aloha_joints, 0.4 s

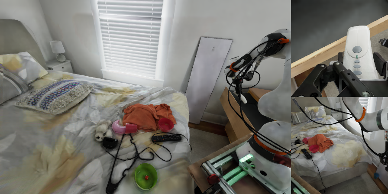R joints -43 43 -1 -90 -32 120 -48, 403 -531 155, -42 -25 -87, -40 91 -6, 57. Camera -52 661 691, 75 -37 -56, -41 -91 5
[-0.756, 0.755, -0.014, -1.566, -0.564, 2.100, -0.836, 0.63]

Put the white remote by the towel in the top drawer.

[-1.075, 0.683, -0.029, -1.646, -0.330, 1.961, -0.559, 0.18]
